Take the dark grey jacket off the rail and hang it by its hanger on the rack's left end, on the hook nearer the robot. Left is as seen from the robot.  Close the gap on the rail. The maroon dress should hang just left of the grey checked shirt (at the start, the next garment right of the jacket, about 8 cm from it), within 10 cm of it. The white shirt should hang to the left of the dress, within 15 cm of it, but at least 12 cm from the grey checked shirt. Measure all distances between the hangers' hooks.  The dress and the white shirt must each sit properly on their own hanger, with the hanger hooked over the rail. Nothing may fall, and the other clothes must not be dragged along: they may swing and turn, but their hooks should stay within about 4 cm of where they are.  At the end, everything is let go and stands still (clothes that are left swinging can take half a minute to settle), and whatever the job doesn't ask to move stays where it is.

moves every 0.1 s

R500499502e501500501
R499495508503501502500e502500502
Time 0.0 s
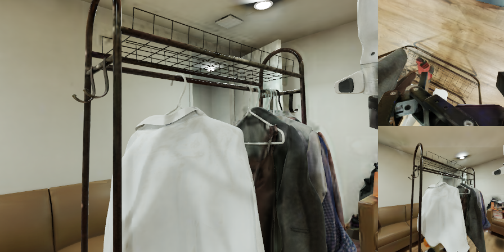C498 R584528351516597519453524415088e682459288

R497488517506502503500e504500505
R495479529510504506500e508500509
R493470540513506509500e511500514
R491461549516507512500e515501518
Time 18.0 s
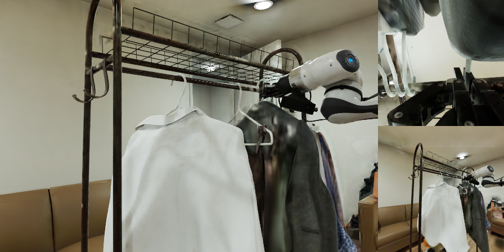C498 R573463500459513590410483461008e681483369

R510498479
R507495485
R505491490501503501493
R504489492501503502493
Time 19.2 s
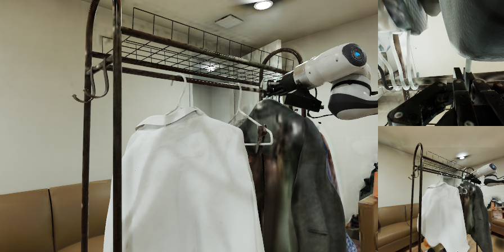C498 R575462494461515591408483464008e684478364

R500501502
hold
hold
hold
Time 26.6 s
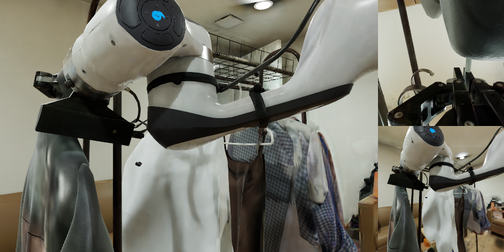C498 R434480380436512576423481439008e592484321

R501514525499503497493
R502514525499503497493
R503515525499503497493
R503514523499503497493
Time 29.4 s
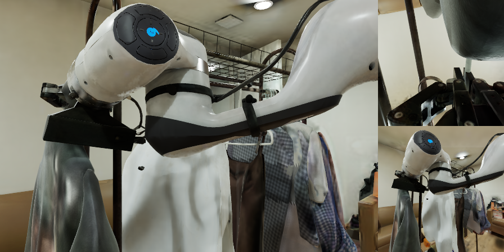C498 R434484386439514578421483441008e590487323

hold
hold
hold
hold
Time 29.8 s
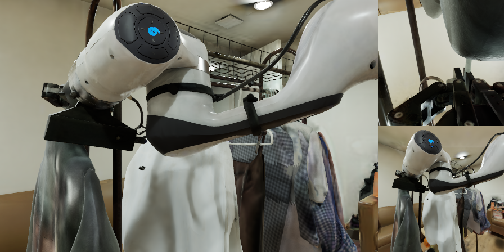C498 R435484386439514578421483441008e590487323

hold
hold
hold
hold
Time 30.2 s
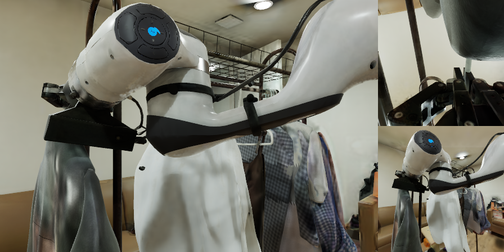C498 R435484386439514578421483441008e590487323

hold
hold
hold
hold
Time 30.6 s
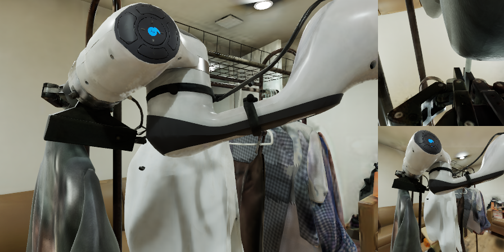C498 R435484386439514578421483441008e590487323

hold
hold
hold
hold
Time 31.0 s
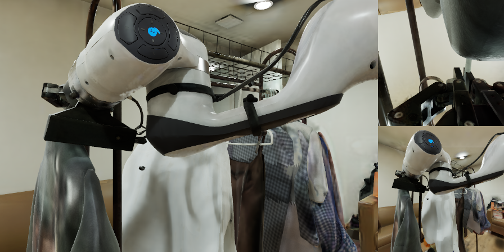C498 R435484386439514578421483441008e590487323

hold
hold
hold
hold
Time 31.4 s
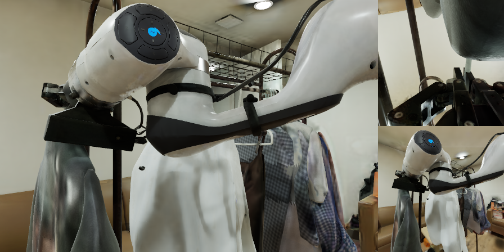C498 R435484386439514578421483441008e590487323

hold
hold
hold
hold
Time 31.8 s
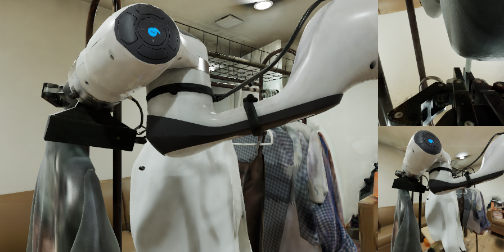C498 R435484386439514578421483441008e590487323

hold
hold
hold
hold
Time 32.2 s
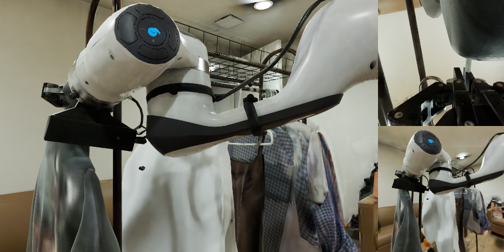C498 R435484386439514578421483441008e590487323

hold
hold
hold
hold
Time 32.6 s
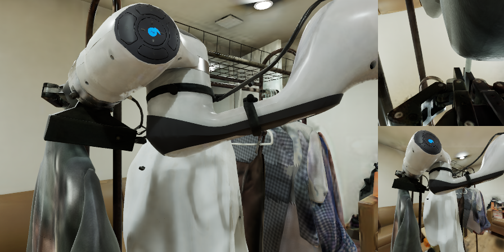C498 R435484386439514578421483441008e590487323

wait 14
R503500504498500501493
R507501508496501503493
R511502513494501506493
R516503516492501507493
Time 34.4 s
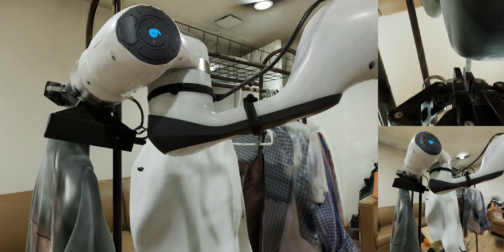C498 R435483387439513578421479442008e590487323

R517508515492501506493
R518512512493500505493
R514517506495500503493
R511520501496499501493
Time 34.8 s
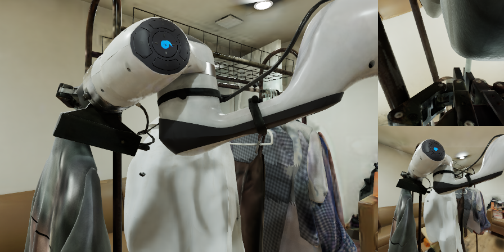C498 R438485392439513578422471444008e592484324

R509522499496499500493
R507521497497499499493
R507515497
R506512496
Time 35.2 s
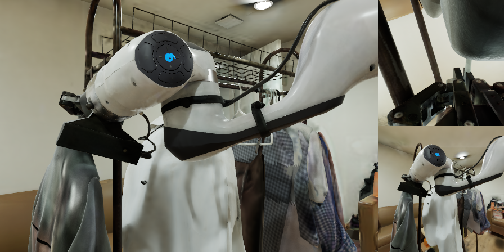C498 R439488393439513578422470445008e593483324

R505511496
R505510496
R505510496
R504509496
